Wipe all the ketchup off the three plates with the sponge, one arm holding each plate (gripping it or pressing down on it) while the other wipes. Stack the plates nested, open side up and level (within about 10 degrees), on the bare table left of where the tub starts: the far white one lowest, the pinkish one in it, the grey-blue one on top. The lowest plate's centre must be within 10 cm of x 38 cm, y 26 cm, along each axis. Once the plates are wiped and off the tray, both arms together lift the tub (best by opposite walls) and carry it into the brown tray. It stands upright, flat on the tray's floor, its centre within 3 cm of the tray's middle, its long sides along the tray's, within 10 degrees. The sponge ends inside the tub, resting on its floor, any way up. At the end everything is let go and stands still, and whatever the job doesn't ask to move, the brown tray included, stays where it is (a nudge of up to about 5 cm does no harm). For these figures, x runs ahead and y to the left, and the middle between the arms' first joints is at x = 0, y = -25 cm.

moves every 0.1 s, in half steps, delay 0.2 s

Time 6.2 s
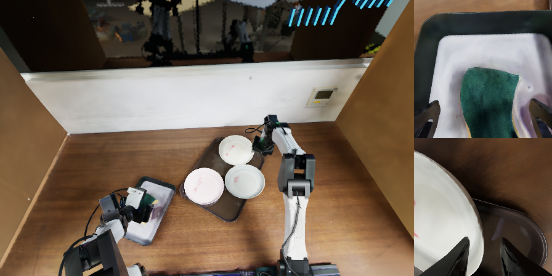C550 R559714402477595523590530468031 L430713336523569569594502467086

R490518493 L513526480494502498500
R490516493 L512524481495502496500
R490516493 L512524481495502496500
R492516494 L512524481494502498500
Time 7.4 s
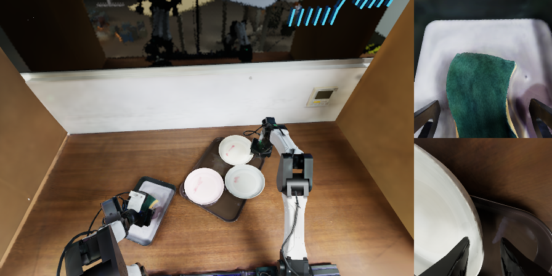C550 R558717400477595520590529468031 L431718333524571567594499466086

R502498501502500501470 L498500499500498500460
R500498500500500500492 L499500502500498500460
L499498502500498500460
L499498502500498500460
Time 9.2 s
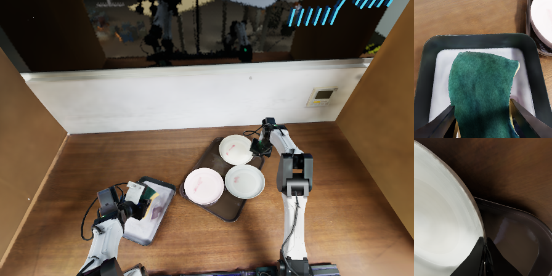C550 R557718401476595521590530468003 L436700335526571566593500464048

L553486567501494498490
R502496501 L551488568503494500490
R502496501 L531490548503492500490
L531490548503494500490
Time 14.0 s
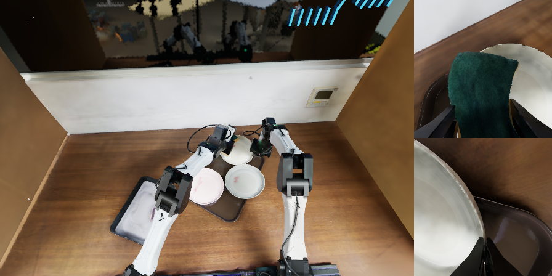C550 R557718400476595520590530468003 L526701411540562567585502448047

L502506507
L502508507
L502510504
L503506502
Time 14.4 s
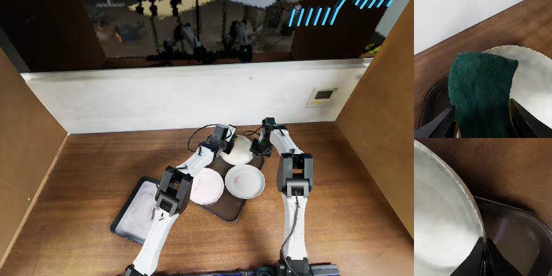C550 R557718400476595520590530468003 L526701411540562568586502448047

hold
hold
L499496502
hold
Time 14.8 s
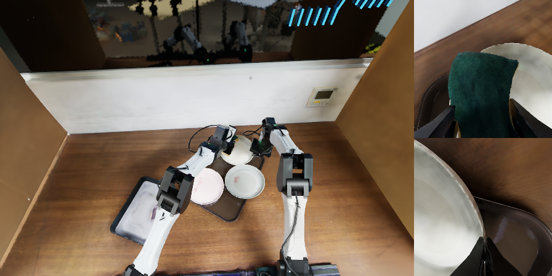C550 R557718400476595521590529468003 L526703411539562568586502449047

hold
L524516495
L548532489
L554538488
L542556491
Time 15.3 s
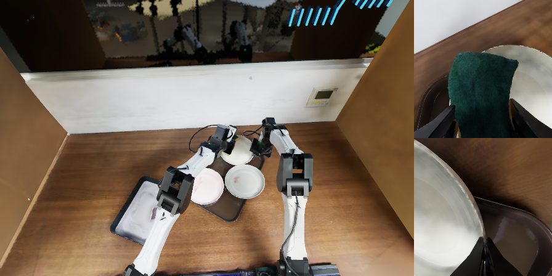C550 R557718400476595521590529468003 L527703412538562568586503449047

L520560503
L496568502496498505490
L483578490488498509490
L478562489488498509490
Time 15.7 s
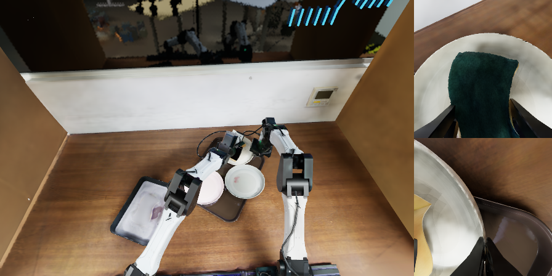C550 R557718400476595521590529468003 L536713409539563567585502447047

L479570494484498511490
L478582499482498511490
L468580506483498510490
L455578514486498509490
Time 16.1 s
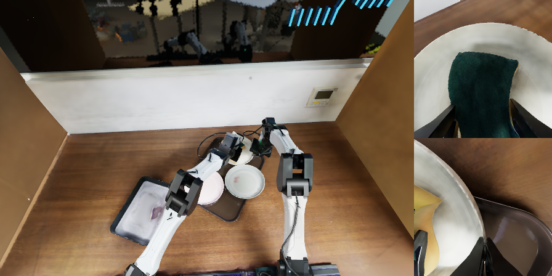C550 R558718400477595521590529468003 L536715409539565566585503447047

R494502501 L440578493486498509490
R494502501 L426580475486498509490
R496502499 L430582453484496511490
R496502499 L435580439482496514490
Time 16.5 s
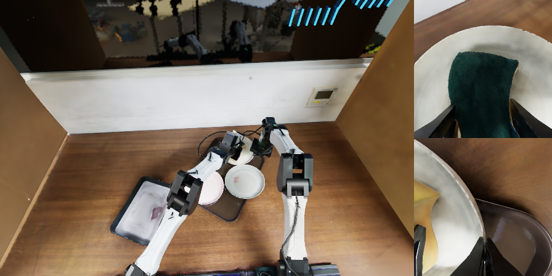C550 R558718401478595521590528467003 L536715410540564566585502447047

R496502502 L460582440481496516490
R496500505 L482582444481496516490
R501500506 L501580461481498516490
R502500507 L517578473480498513490
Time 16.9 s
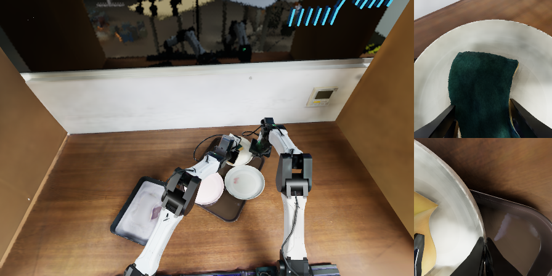C550 R557718400477595519591528470003 L532715407540563567585502448047

R501500506 L524572495482500511490
R501500506 L522572511484502508490
R493502500 L502574517485502506490
R488502496 L482576521485502506490
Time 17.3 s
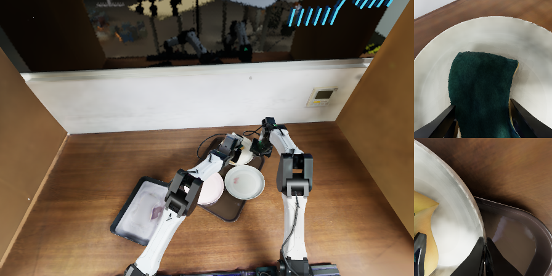C550 R558717401478595521590528467003 L535715408536565567586504450047

R484502495498492503498 L458578509485502506490
R484502495498492503498 L438580499485502506490
R485502496500494503498 L426582480484500508490
R485502496500494503498 L415582460482500511490
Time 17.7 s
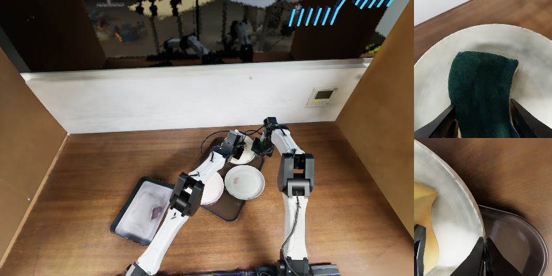C550 R560717401478595522589528465003 L538715412538565566586503448047

R491502496 L425580447482498514490
R506502499 L443580435482500514490
R510500503 L471580436482500514490
R515500504500506500498 L494580438481500516490
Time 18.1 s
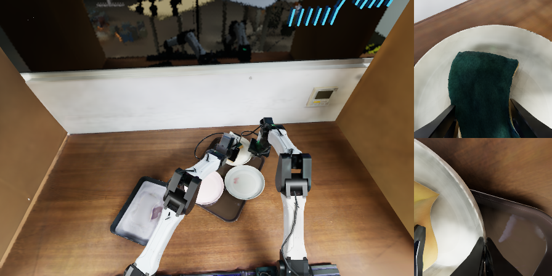C550 R555718400476595520591529470003 L532715409539563567586502449047

R516500505500508500498 L508578459481500516490
R518500506500510500498 L525576469480502513490
R514500505500508500498 L528574493483502510490
R505500504 L523574510482502507490
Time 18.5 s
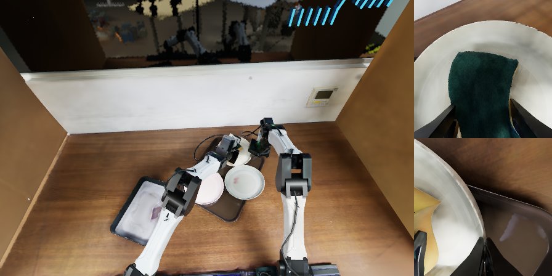C550 R555718400475595519591530471003 L532715407536564568586504450047

R494500501 L501576516482502507490
R491502496 L480576520484502505490
R489502494498494499498 L470580487485502506490
R489502494500492497498 L462582457485502506490
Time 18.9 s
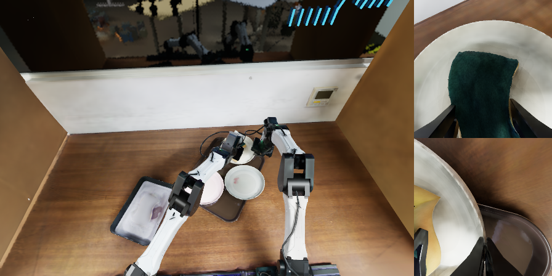C550 R559717401476595522589530465003 L537714411536566567586505449047

R489502494500492497498 L464558461489502504490
R491502496 L470528473489502504490
L484500491497502500490
L493474500502502497490
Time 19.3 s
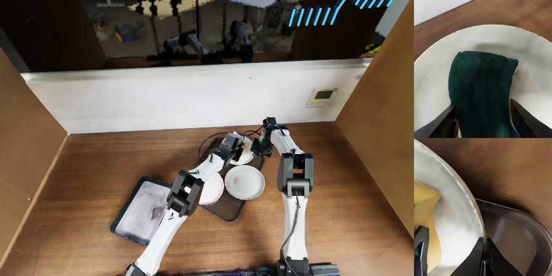C550 R558717401476595521590530467003 L536715410537563568586504449047

L489442494
L487412490
L479392494
R506502499 L475380504506502495490
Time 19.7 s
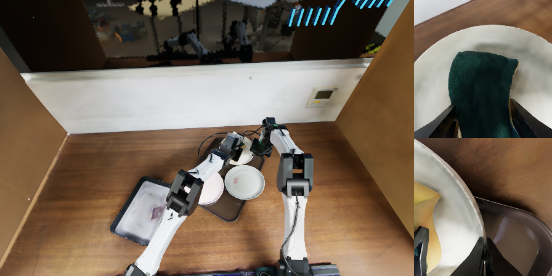C550 R557717401475595521590530468003 L536714409536564568586504450047

R510504500 L479392512510502493490
R510504500 L484406515512502491490
R510504500 L488420513510504493490
R510504500 L491428508510504493490
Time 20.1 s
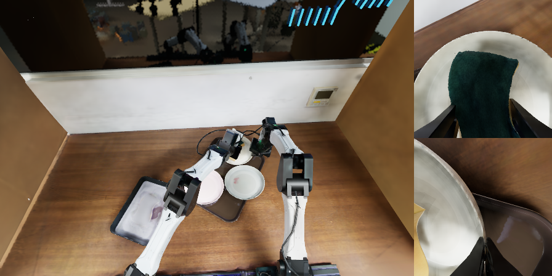C550 R556717401474594521589532469003 L533708408535566566586504450047

R508504499 L494428508510504493490
R508502499 L493428510510504493490
R504502498 L492438507509502494490
L494460505505502496490
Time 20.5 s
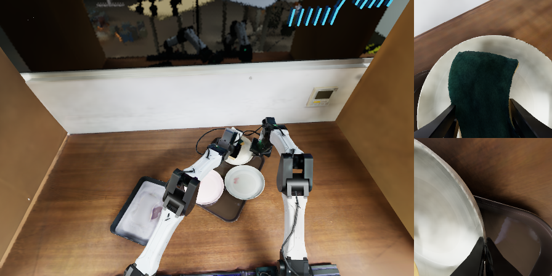C550 R557717401476595521590530468003 L533705408536565566586503449047

L497488500
L501512498
L501516498
L501516498
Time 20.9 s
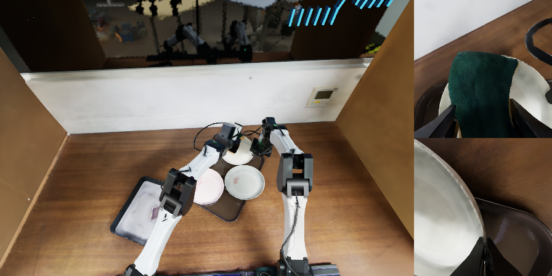C550 R557717401476595521590530468003 L532697410539561569586503449047

L501516498
L501516498
L501516498
L500516500
L500514500
L501514498
L500514500
L500514500
L500512500
L500512500
L500510500
hold
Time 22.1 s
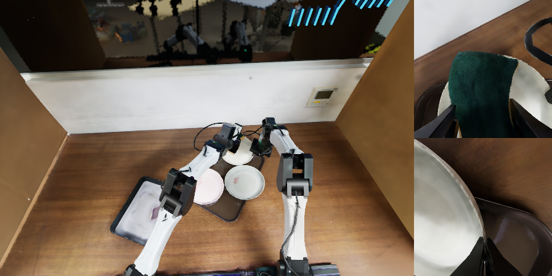C550 R557718401476595521590530468003 L532697409539562568586503449047

hold
hold
hold
R500500500499500502518
R500500500499500502518
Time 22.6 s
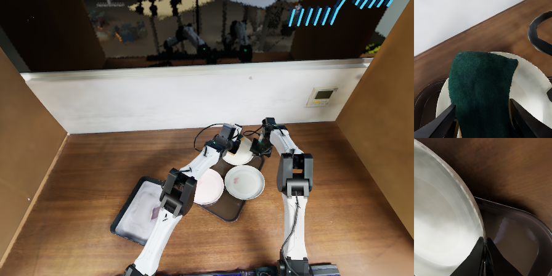C550 R557718401476595521590529468003 L532699409539562568586503449047

R500500500499500502512
hold
hold
hold
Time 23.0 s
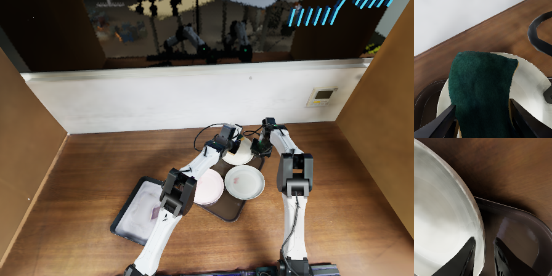C550 R557718401476595521590530468019 L532698409539562568586503449047

hold
hold
R504472501
R510444497
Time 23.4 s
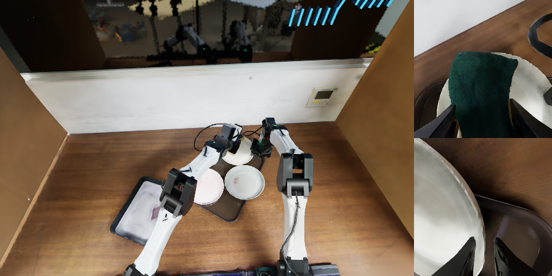C550 R557718400476595520590530468019 L532698409539562568586503449047

R512420501 L500498477498510499490
R514402505510500500500 L499496452496520499490
R514414481510506497500 L499498424491530498490
R512432457510512497500 L502470414495536494490
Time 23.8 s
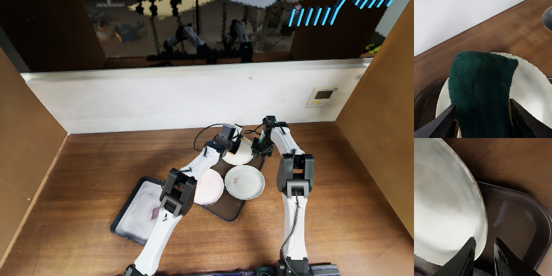C550 R557714397475596515590529467019 L532699409539562568586503448047

R509458444504514495500 L505442429501534488490
R510488433496520495500 L505440429501534488490
R510508423492524494500 L504454424500536490490
R508514422489526494500 L503470422499534492490
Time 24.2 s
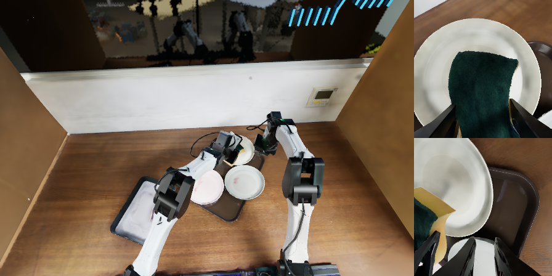C550 R557700391475595521588531465019 L532704396548567556577498436047

R508506422490528493511 L504480418497536490490
R510502420492528491511 L506482412497538490490
R507504423493526490505 L508480416497536490490
R504508424494526491500 L508476422500532490490
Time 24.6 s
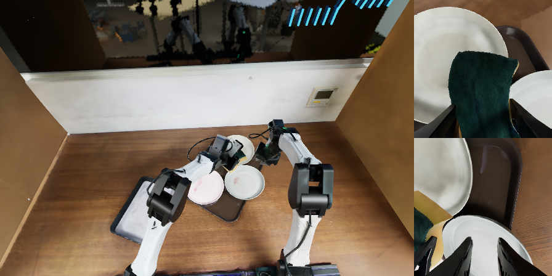C550 R558701380478596519585529455025 L532705387557568547568494426047

R504512418494526491500 L512476424500530490490
R504514421492524491500 L511476431502528491490
R504514424492524491500 L509472452503522492490
R505518434493522492500 L509468467503516492490
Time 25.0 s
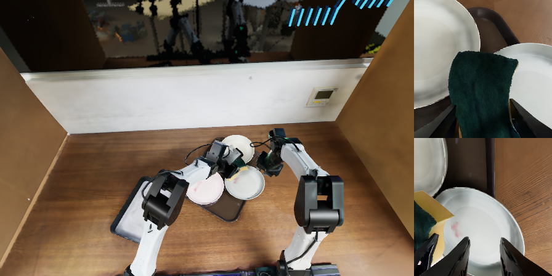C550 R558701364482597517579525443030 L532708375564569534556489418047

R507520438493520492500 L509466474505510494490
R507518448496518492500 L507466478505508494490
R506516465496512492500 L507466478505508494490
R506516472496510492500 L506466479505508494490
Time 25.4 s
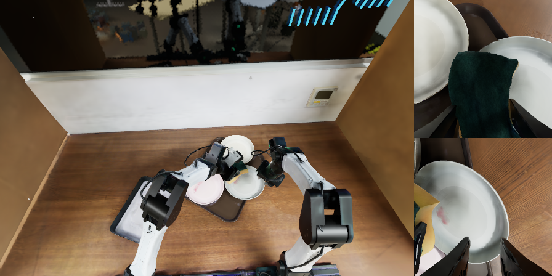C550 R558701353485598516573522435030 L532708372566568531552488415047

R506518472496508492500 L508470483505506494490
R505520469496508492500 L506482489502504497490
R506516475498508493500 L503498492
R507516478498506493500 L500506497
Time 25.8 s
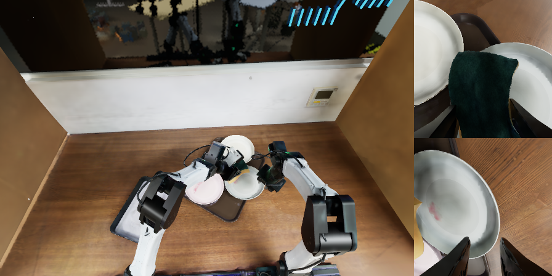C550 R558702349486598515571520432030 L533703371569566531549489414047

R507518478498506493500 L497508498
R505518476499506492500 L497508498
R506516479499506492500 L498506499
R506514485498504493500
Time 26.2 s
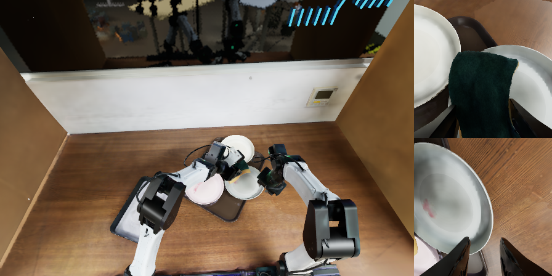C550 R558703346487598515569520430030 L533703370569565530549489413047

R507514490498504493500
R508514493498502493500
R508514493498502493500
R508514493498502493500
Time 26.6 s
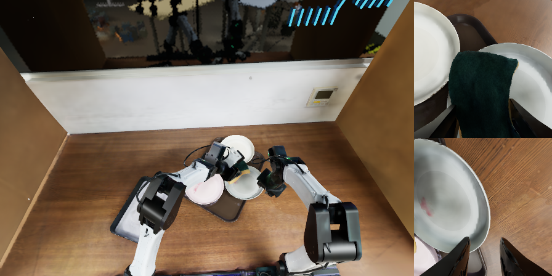C550 R557703345487598515568520430030 L533703370569566530549488413047

R505512494
R504508495
R502504497
hold
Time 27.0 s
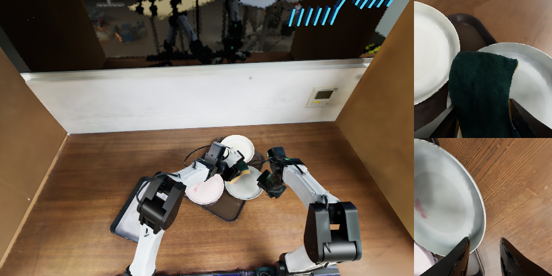C550 R558704344490598514568517429030 L533703370569566530549488413047

hold
hold
hold
R499516502503500502500
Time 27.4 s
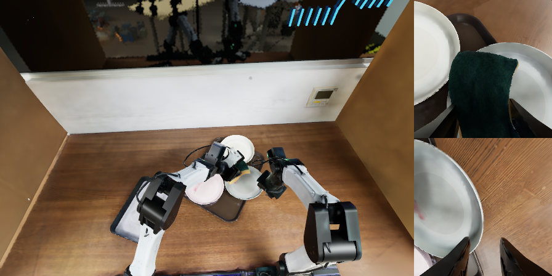C550 R558704344491599514568516429030 L533703370569566530549488413046

R496530502505500504500
R496528495
R497526498
R494524505
R494526505
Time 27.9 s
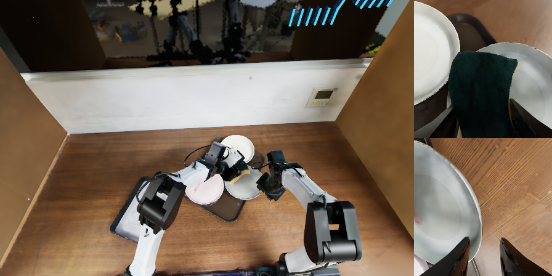C550 R558708344490598517568519429030 L533703370569566530549488413046

R493528500
R494532498493498502500
R493530500495498504500
R494532498493498502500
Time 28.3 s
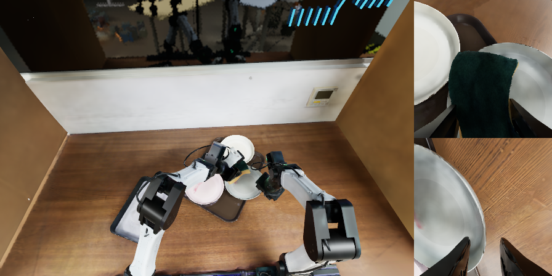C550 R558710346490598519568521429030 L533703370569566530549488413046

R492530497493498502500
R492526497493498502500
R494520495493500502500
R496516495493500502500
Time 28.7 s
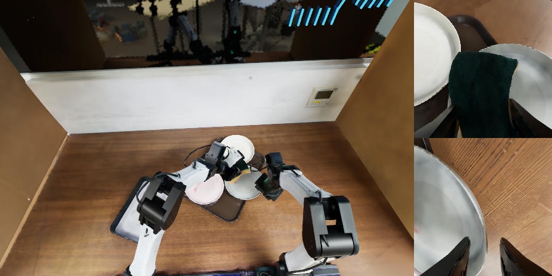C550 R558713346490598519568521430030 L533703370569566530549488413046

R496514495493500502500
R496514495493500502500
R496516495493500502500
R495512496
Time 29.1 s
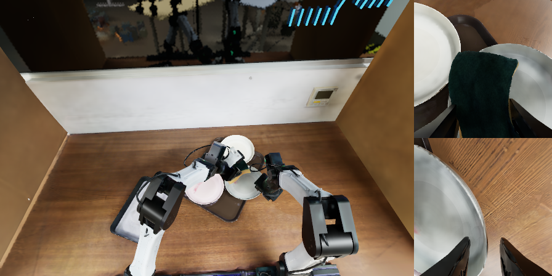C550 R558713346490598519568521430030 L533703370569566530549488413046

R497506498
hold
hold
hold
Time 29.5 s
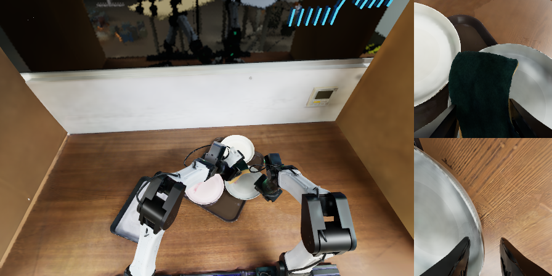C550 R558715346490598517568519429030 L533703370569566530549488413046

R497500500499500502471 L519518482502500501490
R497498500500500500471 L536532465503500502490
R500498500500500500491 L539540457
L521572458495498506490
L502590477494496505490
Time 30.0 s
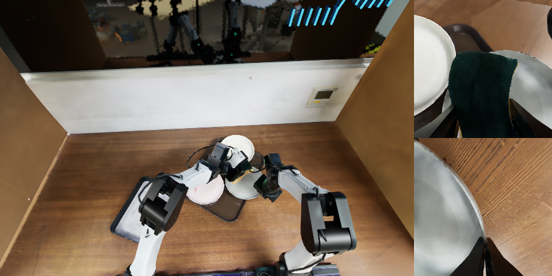C550 R557715346490598516568519429003 L537702369570563532548492413046

L481606476486494512490
L467614463476494519490
L476590472480496517490
L484572481482496514490
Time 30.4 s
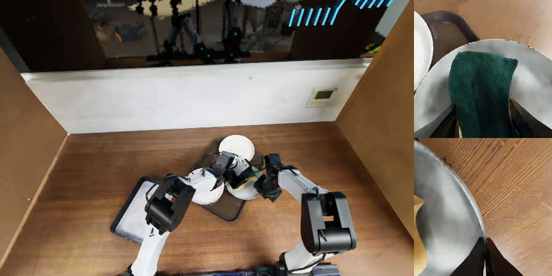C550 R557715346490598516568519429003 L541712364569565531548492412046

L480570497483496512490
L476568512484496511490
L456566502486496509490
L438566486486498509490
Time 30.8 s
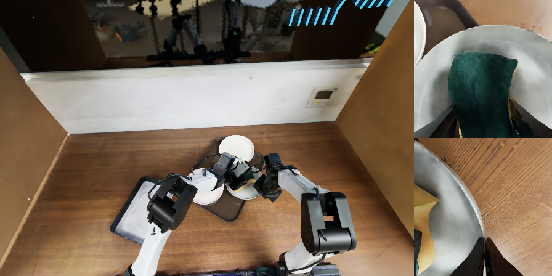C550 R558715346490598517568519429003 L541714365567568529548490413046

L431568466487498510490
L427566448486496512490
L442564437484496515490
L460562433484494515490
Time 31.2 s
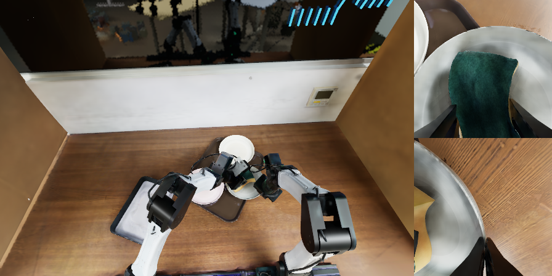C550 R558715346491598517568518429003 L540714365569566529546489412046

R501498506 L486560442485494516490
R504498508502506501498 L503558450484494515490
R504498508502508501498 L516556465482496514490
R504498508502506501498 L528554479482500511490
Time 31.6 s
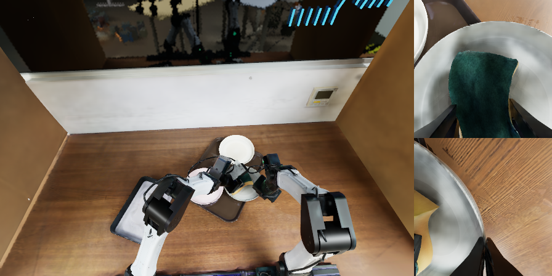C550 R556715345489598515571518432003 L537715362568566531548492413046

R504498508503506500498 L524558495482502507490
R501498506 L510562507484502505490
R496500502 L482564507482502507490
R493500500502492501498 L461566506484502508490
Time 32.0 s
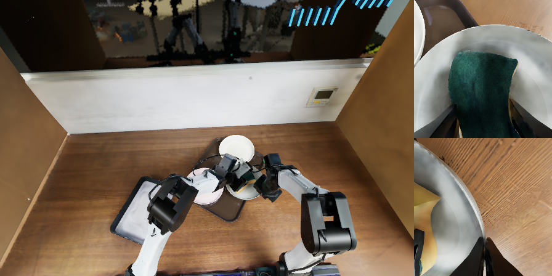C550 R558715346491598516566518427003 L542714364565569532550492414046

R493500500502490501498 L442568491485500506490
R494500498502490501498 L425566484487500508490
R496500499502492501498 L421568466487498510490
L421566449486496515490
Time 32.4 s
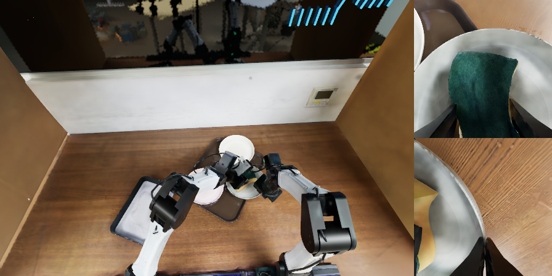C550 R558715346491598516566518427003 L542714365568567528547489412046

L441564439488494516490
L462560434486494515490
R504498501500506497498 L486560442485494516490
R506498502500508497498 L505560449484496515490
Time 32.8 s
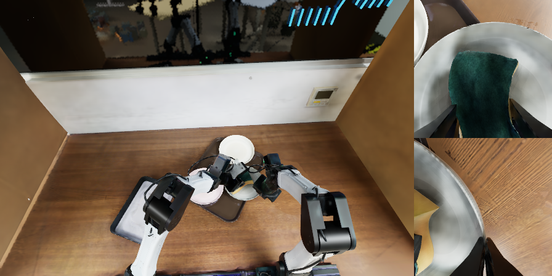C550 R556715346488598516570520432003 L537714363569566529547490412046

R506498502500508497498 L518558466482498514490
R506498502498506499498 L531554478482500511490
R504498501 L524558495481502508490
L510562507484502505490
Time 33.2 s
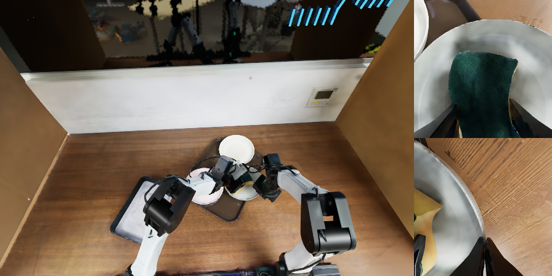C550 R556715346489598516569519431003 L539715362565569532550493414046

L481562486485502506490
L457564463485500506490
L463536470490500503490
L474506478496502499490
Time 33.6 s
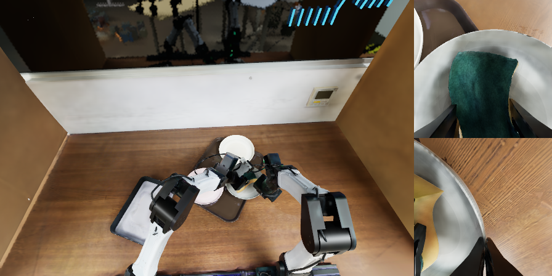C550 R557715346490598517567519428003 L543714365566569531549491413046

L483482492501502496490
L485482494
L481462496
L480446497
